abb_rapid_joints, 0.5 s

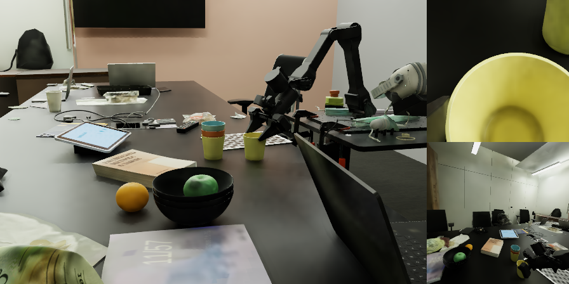R joints 15 107 53 11 1 0, 450 122 83, 71 18 -68, 25 -97 0, 75. Camera 839 1375 400, -19 -95 -25, -98 20 0
MoveAbsJ [15.4,107.2,53.4,10.9,0.6,0.4], vmax, fine, tool0;
g_MoveTo 75.4;

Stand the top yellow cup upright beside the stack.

MoveAbsJ [15.2,107.6,53.7,10.5,0.2,0.3], vmax, fine, tool0;
g_MoveTo 86.0;
